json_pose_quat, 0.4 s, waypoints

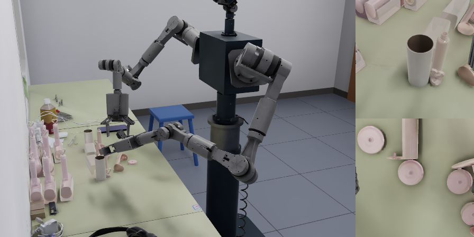R 462 -153 117, 7 19 -98, 93 -36 0, 81. L 542 80 169, 45 -78 -43, -87 -50 0, 81. Base. Camera 777 1595 846, -31 -89 -34, -95 33 0
{"right": {"position": [0.462, -0.153, 0.117], "rotation": [0.058, -0.819, -0.565, -0.084], "gripper": 0.081}, "left": {"position": [0.542, 0.080, 0.169], "rotation": [0.267, 0.733, -0.422, 0.461], "gripper": 0.081}, "base": [0.000, 0.000, 0.000]}

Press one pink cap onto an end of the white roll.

{"right": {"position": [0.461, -0.155, 0.108], "rotation": [0.049, -0.821, -0.565, -0.069]}, "left": {"position": [0.544, 0.076, 0.161]}}
